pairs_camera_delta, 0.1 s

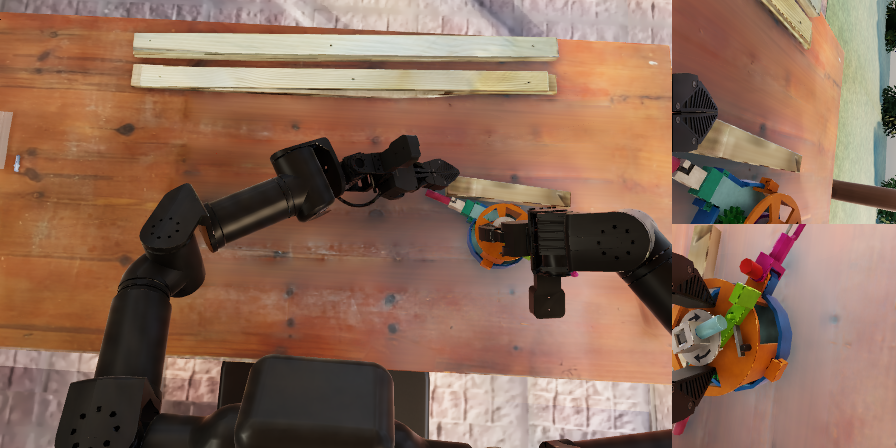R 324 10 1055, 5 -8 100, -100 7 6, 56. L 236 -102 1136, 84 -7 54, 22 95 -22, 0. Camera 1122, 0 -23 -97

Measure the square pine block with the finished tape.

R: position x=+0 y=+0 z=+0 grip=-40 | L: position x=+19 y=+15 z=-4 rotation rx=-0.5 ry=-1.4 rz=-5.9
